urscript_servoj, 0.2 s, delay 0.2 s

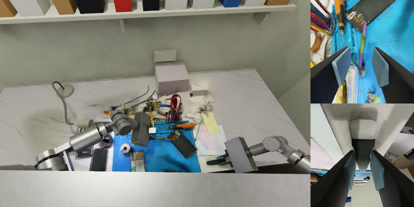R joints 107 -61 47 75 66 -63 -81, 271 -350 22, -5 50 -86, -99 -11 0, 23. L joints -106 -103 147 -67 -20 59 43, 391 12 75, 9 -50 -86, -99 6 -13, 35. Torso joints 69. Base. Camera 78 1 830, 57 0 -82, 1 -100 1
servoj([1.8661, -1.0634, 0.8205, 1.3075, 1.1538, -1.0995, -1.4115]) # right
rq_move(183) # right
servoj([-1.8565, -1.7982, 2.5608, -1.1652, -0.3537, 1.0253, 0.7421]) # left
rq_move(146) # left
set_torso([0.069])
set_base([0.000, 0.000, 0.0000])

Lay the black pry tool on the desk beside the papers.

servoj([1.8666, -1.0675, 0.8196, 1.2974, 1.1559, -1.0947, -1.4200]) # right
rq_move(217) # right
servoj([-1.8565, -1.8022, 2.5605, -1.1565, -0.3536, 1.0199, 0.7439]) # left
